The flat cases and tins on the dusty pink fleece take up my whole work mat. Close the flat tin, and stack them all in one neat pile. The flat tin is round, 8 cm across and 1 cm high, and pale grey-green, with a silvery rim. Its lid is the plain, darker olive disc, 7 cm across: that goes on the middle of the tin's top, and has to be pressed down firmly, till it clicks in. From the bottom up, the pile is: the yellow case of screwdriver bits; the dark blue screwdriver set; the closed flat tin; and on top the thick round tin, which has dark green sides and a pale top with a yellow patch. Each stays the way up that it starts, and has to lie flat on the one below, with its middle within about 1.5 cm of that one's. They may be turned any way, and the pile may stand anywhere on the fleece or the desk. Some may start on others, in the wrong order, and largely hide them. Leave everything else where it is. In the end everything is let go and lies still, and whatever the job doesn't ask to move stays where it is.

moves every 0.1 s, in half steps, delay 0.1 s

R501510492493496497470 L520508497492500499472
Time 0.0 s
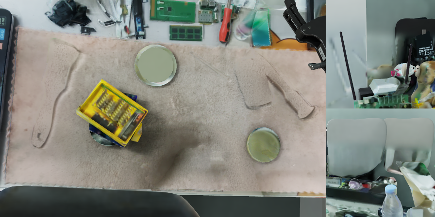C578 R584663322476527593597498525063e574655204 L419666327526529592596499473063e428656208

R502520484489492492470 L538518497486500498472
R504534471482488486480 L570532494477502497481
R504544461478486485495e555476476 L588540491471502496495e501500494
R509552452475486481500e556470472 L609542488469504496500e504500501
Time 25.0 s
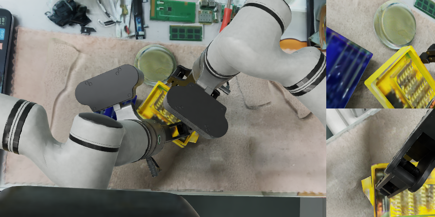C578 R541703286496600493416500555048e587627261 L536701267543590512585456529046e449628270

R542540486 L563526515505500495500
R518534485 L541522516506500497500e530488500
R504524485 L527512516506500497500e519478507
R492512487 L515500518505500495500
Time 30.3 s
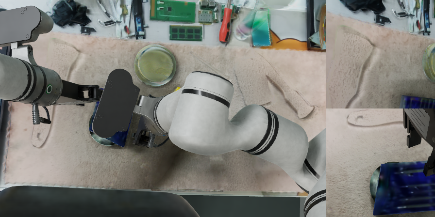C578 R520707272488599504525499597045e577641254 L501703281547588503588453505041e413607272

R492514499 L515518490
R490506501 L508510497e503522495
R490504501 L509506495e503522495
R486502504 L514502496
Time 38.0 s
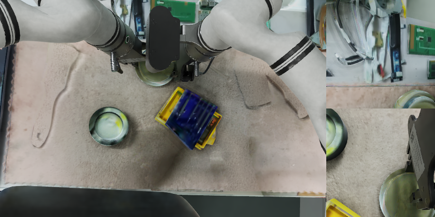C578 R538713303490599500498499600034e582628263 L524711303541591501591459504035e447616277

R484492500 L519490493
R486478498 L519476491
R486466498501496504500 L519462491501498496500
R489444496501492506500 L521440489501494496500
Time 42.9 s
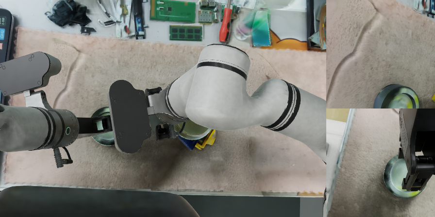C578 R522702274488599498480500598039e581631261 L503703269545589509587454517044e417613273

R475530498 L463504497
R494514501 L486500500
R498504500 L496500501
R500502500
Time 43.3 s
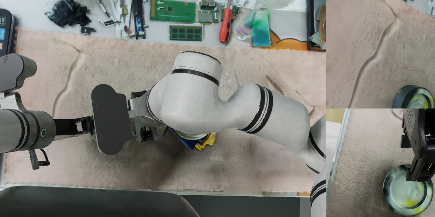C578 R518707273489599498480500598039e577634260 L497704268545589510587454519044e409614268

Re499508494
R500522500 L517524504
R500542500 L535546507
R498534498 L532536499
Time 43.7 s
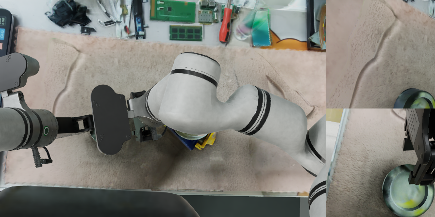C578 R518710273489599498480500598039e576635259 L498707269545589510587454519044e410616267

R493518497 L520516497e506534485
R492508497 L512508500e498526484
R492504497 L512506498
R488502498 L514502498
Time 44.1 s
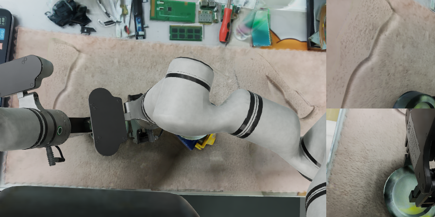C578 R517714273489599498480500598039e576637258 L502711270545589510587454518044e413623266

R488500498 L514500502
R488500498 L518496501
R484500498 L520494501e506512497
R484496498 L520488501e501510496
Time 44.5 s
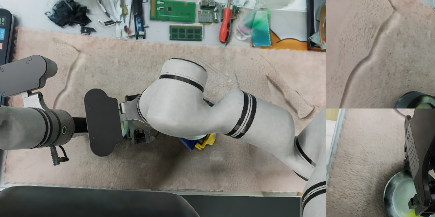C578 R516714273490599498480500598039e574637258 L503712270543590510588456518045e415623267

R483492496 L520482501499500494500
R488480498 L522470501499502494500
R490470497e508484511 L524460501501502494500
R506456501 L541446504503502493500
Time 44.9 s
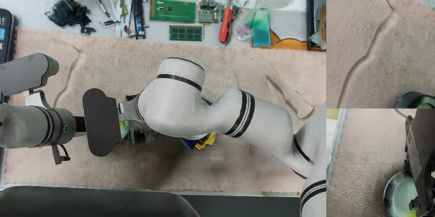C578 R517712273491600498481500598040e574636259 L503710270543590509588456519046e416623267

R519444503 L553436506501502494500
R543446506 L576438509501502494500
R557452506 L592444509501502494500e574500526
R569468504 L604456507501504494500e585510518
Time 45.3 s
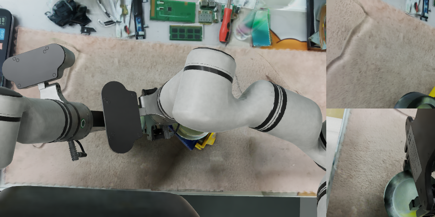C578 R525702274491600499480499598040e581631260 L511700271543590509588456520046e424620272

R574478505 L608466507501502494500
R576488505 L610478506501502494500
R574494505 L608484508501502494500
R563502503 L598492506501502494500
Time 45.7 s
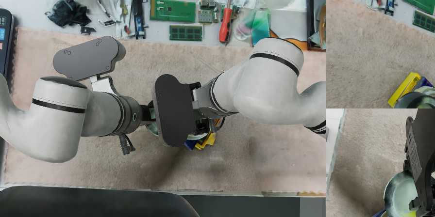C578 R542699277491600499480499598040e595627255 L529697274543590509588456520046e440621275

R553508500 L587496503501502494500
R530510498 L565498501501502494500
R514508496 L548496499501502494500
R495504497499498506500 L530492500501502494500
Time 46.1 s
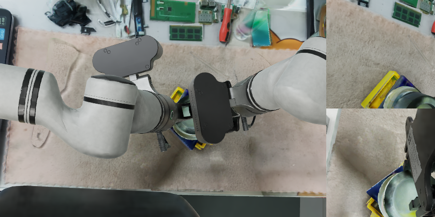C578 R554700278491600499480500598040e603625248 L541698275543590509588456519046e452621274

R487500496 L522490499501502494500
R483498496 L518488499501502494500
R483498496 L518488499501502494500
R483498496 L518488499
R483498496 L518488499
R483498496 L518488499
R483498496 L518490499
R483498496 L518490501
R483498496 L518488501
R483498494 L518488499
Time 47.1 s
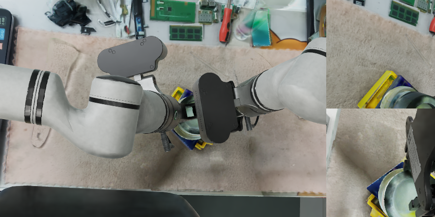C578 R555701278491600499480500598040e604624247 L542698275543590509588456518046e453621274

R483498494 L518488499
R483498496 L518488499
R483506494 L518496499
R483512494 L518502497
R483512494 L518502497
R483508494 L518498499
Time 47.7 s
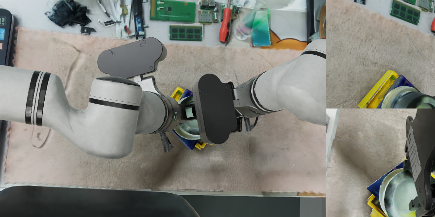C578 R555702278491600499480500598040e604625246 L542700275543590509588456518046e453621273

R490504497 L510498499e499488506
R498502498 L504498497e491488507
R502498502 L498496498
R508498501 L493496497
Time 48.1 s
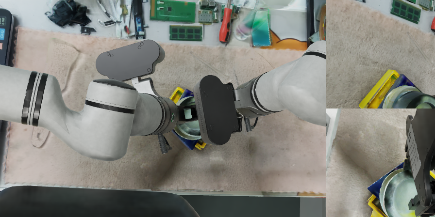C578 R555703277490599498479500598040e604625245 L542701274545589509587454518046e452621274

R510492503 L490492497
R514488502 L488488498
R516474502 L484476500
R516466502 L482464499
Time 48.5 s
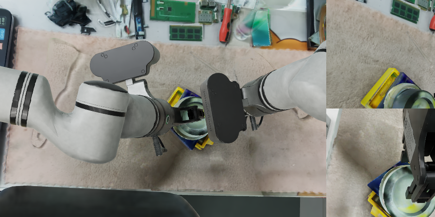C578 R557701278488599498479499598040e606623244 L540698273546588509587453517045e449620275

R529458504500500500522 L465458495500498500518
R540456508502500500522 L450456491500500500518
R550462507500502498515 L438464493500500502512
R551468503 L434470493
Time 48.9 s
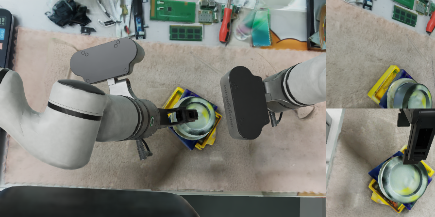C578 R563693279488599498479499598060e609618243 L533690271546588509586453517061e443616277

R539478504 L450480493
R529486502 L465488497
R514494500 L486494498
R506498499 L494498501
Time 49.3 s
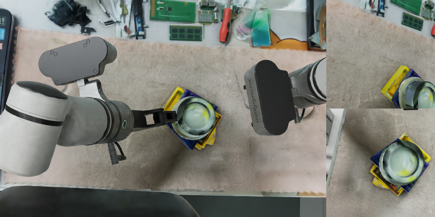C578 R569689280488599498480499598061e612614241 L524686270546588510587453517062e435613277

hold
hold
hold
hold
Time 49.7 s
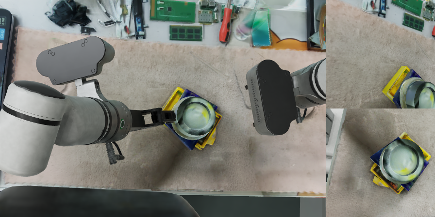C578 R570689280488599498480500598061e612614241 L524686270546588510587453517062e435613277

hold
hold
hold
hold
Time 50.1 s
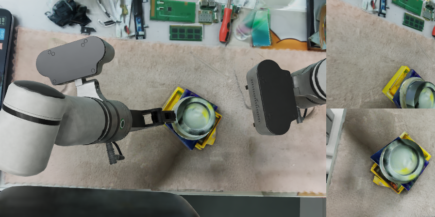C578 R570689280488599498480500598061e612614241 L524686270546588509587453517062e435613277

hold
hold
hold
hold
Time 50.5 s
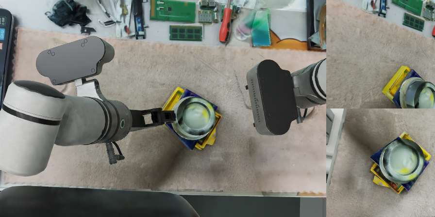C578 R570688280488599498480500598061e612614241 L524686270546588509587453517062e435613277

done
